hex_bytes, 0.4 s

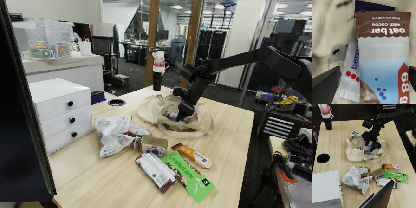R 134 316 620, -39 92 2, 28 10 95, 74. Camera 343, 4 39 92, 100 -10 0

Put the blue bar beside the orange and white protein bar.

8078467F67F482281433B
